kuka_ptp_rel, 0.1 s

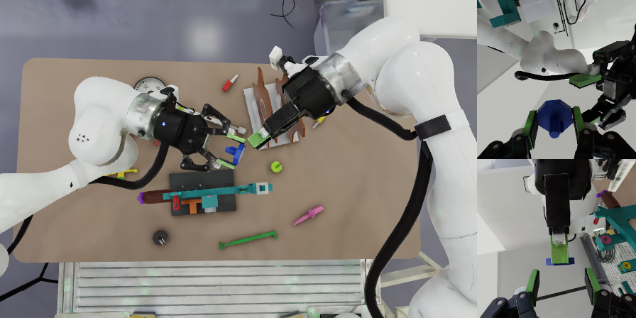R joints -16 45 43 -62 47 76 -5, 562 -63 365, -59 78 -20, 6 -21 -98, 56. L joints 38 82 -95 -96 -16 125 -78, 542 -25 357, -39 -91 16, 92 -37 15, 42. Camera 476 10 1020, 8 -6 -99, 0 -100 6

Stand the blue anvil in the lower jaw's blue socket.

R: GRIP(56.6)
L: GRIP(2.3)
